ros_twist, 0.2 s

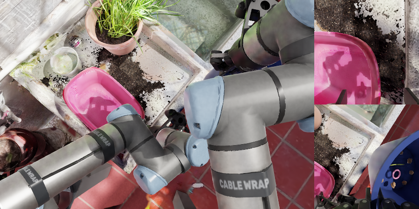R 545 -94 389, -3 12 -99, 22 -97 -12, 11. L 336 80 105, 0 59 -81, -36 -75 -55, 82. Camera 319 1 960, 15 6 -99, 36 -93 0

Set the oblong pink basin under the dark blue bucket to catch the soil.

right_twist: {linear: {x: 0.000, y: 0.002, z: 0.017}, angular: {x: 0.33, y: 0.03, z: -0.37}}
right_gripper: {position: 0.000}
left_twist: {linear: {x: -0.005, y: 0.036, z: -0.047}, angular: {x: 0.00, y: 0.00, z: 0.00}}
left_gripper: {position: 0.053}
